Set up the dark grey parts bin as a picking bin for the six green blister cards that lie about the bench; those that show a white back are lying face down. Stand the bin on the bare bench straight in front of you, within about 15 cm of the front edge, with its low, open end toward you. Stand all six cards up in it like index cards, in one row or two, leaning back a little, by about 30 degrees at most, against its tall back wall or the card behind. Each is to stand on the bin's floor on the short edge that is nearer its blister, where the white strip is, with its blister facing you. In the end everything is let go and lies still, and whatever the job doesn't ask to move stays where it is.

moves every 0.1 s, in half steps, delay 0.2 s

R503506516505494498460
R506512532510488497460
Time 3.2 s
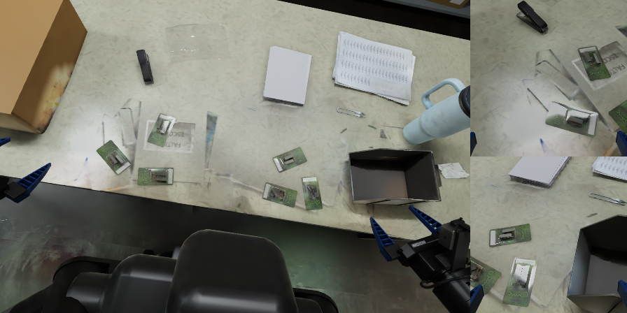C572 R610652262479559578597502525101e604646158 L410652294542559569586499448101e385649196

R511522559517478493460
R514528578524470492477e533520544
R515538599533466491490e538534560
R519544611538464488500
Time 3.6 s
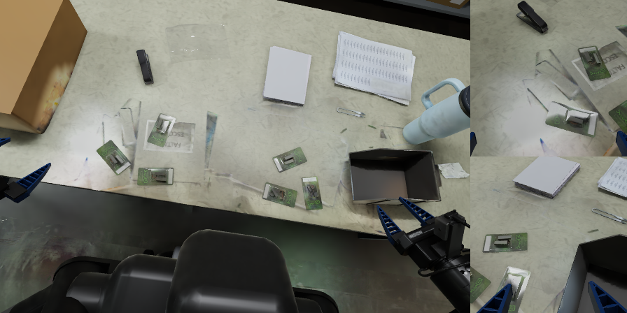C572 R612654268474554580594495534057e607648162 L410652294542559569586499448101e385649196

R519544619541466487500
R520540622543468486500
R529536621537472479500
R535532621532476476500
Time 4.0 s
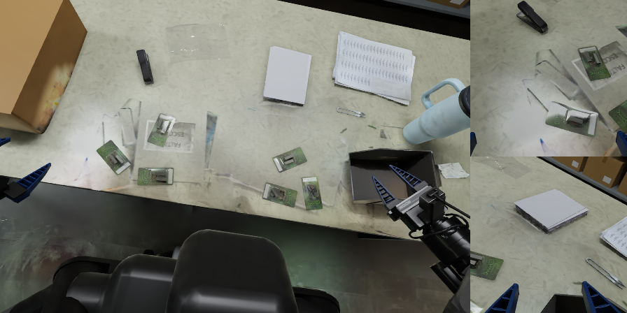C572 R616662290458536583581474552047e615657177 L410652294542559569586499448101e385649196

R550520616515480463500
R561512609498484453500
R571488585478490443500
R571480562462496441500
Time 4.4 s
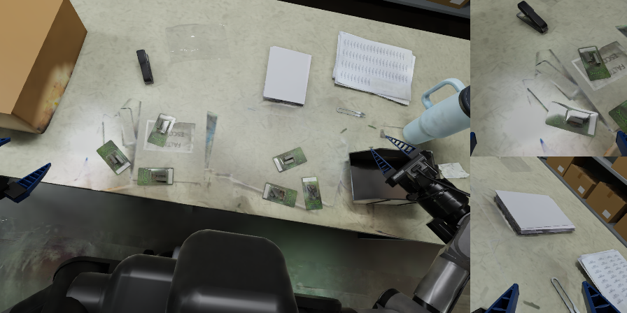C572 R626672315449532580559445560047e620659207 L410652294542559569586499448101e385649196

R564472536456496439500
R552478521450496437500e454386622
R539478504448494437500e453392594
R527482489445494435500e451400570
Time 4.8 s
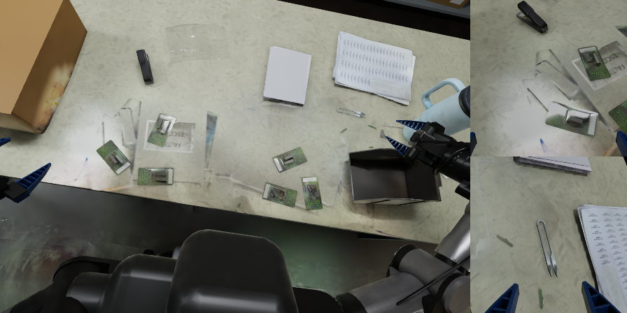C572 R639674324466569564534446577047e620640231 L410652294542559569586499448101e385649196

R519492464443494433500e464416534
R511502446440492431500e471424515
R503510437440490438500e469430514
R502512435440492442500e460434524
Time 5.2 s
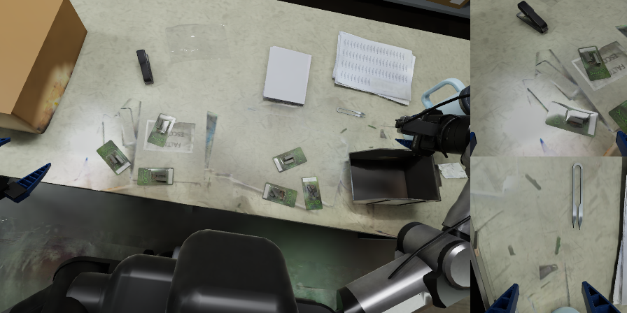C572 R642674322495594535514466593047e612624243 L410652294542559569586499448101e385649196

R502506448454494456500e464450523
R503500463469496468500
R502498482486498484500
R499498496495500496500
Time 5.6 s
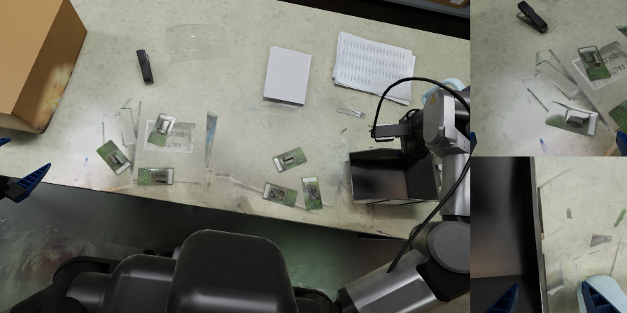C572 R642676312523597505503494600047e607615246 L410652294542559569586499448101e385649196

hold
hold
hold
hold
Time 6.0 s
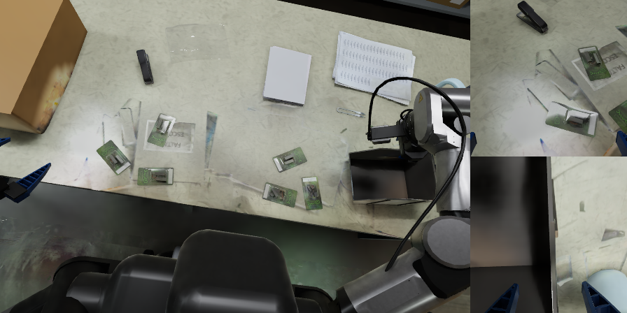C572 R643676310530596499503500600047e605613248 L410652294542559569586499448101e385649196

R511516504
R523532506
R525552501500500500475
R522560497500502500475
R517556493498502499486e515534501
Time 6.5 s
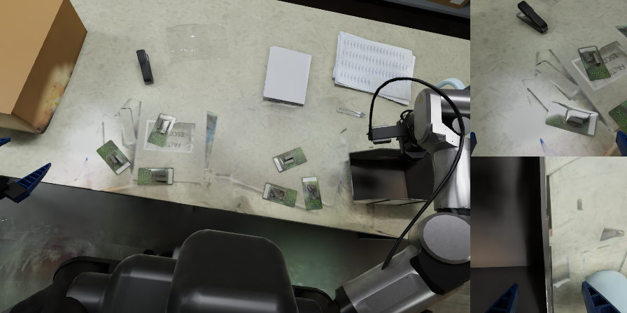C572 R645678311530596500502500600047e605614249 L410652294542559569586499448101e385649196

R515546495e512532502
R505528498499500502477
R503510499499500502477
R502502501500500500489
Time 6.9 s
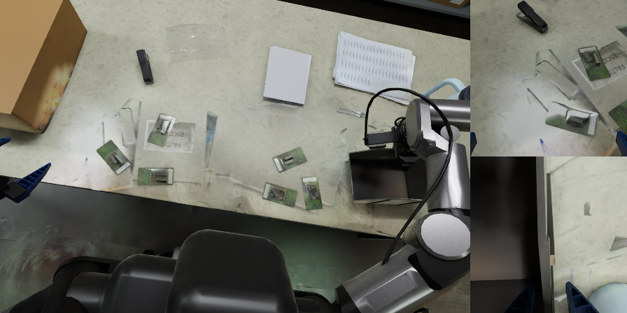C572 R648688311530595499502500600023e607619249 L410652294542559569586499448101e385649196

hold
hold
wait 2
R500482500 L513510511501508498460
R500462500 L525518520501516498460
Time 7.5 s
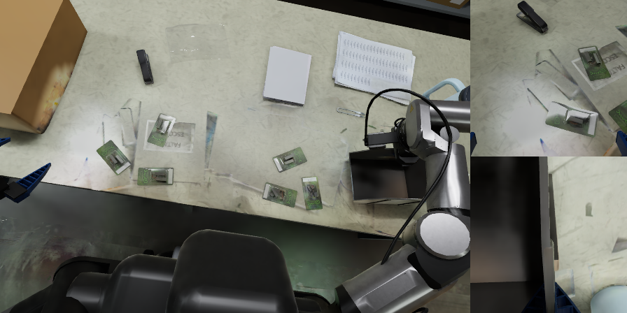C572 R648689311530595499502500600003e607620249 L410652294542559569586499448101e384649196

R482448504502496501498 L548534539504530495460e488486528
R461448507502490501498 L564544553507540492478e482486544
R428464510502480501498 L576564561507546488490
R404480512502474501498 L587566570512550483500
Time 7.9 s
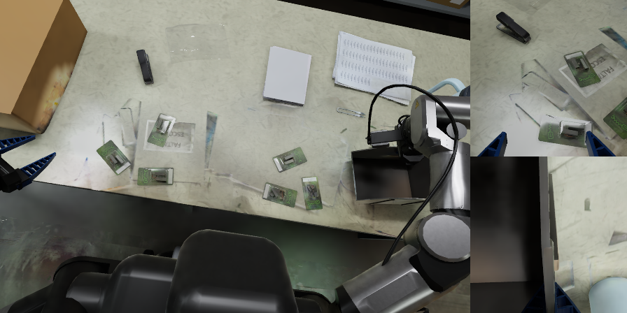C572 R646683310530596499501501600003e607618248 L417656300554556563576500435053e383648202

R392490512500470500498 L589572571519554490500
R394492511500470500498 L586574567523556496500
R392494510502470501498 L560572545521558518500
R392494510502472501498 L535570527522558540500
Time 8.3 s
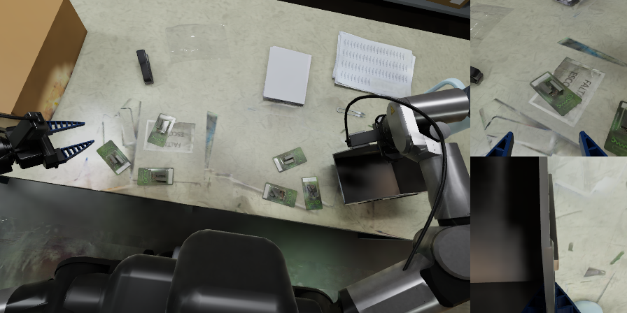C572 R630681312529596504486501599003e608613244 L431668312575546547551504414048e380650217

R390492509502472501498 L508554507518558551500
R389494507500470500498 L491546490511554557500
R389494507500470500498 L480538484507556558500e521416571
R389494507502470501498 L475536480503560556500e528444576
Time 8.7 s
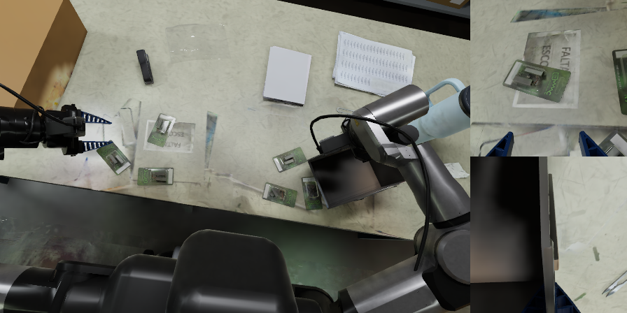C572 R606680314527596510465500594003e606611245 L439684317576563518502525403048e381644241

R389494507503470499498 L470538478498564552500
R390494505501470498498 L479534482494566547500
R389494502500470500498 L484544479490562539500
R389494502502470501498 L478556473486564539500e563432574
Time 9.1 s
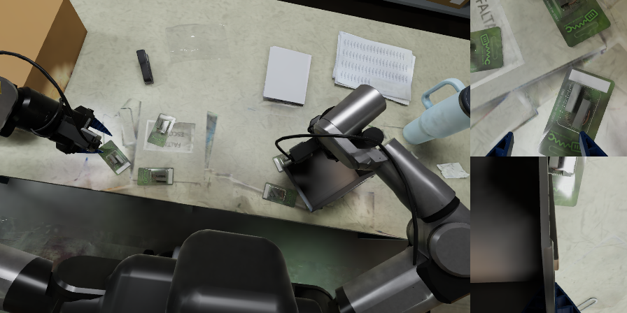C572 R587680314525596515449500586003e602609248 L434692312552585494458519411048e386634254

R391494501502470501498 L484558475489546530500e549452554
R389494500502470501498 L490554480493530521500e533470533
R389494500502470501498 L495530490498512510500e516484514
R388496498500468500498 L499510496
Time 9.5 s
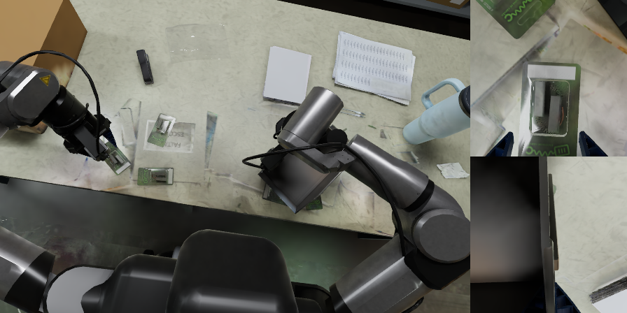C572 R565680315522596519432500573003e595607254 L433701309531592475430504428048e393626265

R391496497500468500498
R391494497502470501498
R391494497502470501498
R389494496500468500498
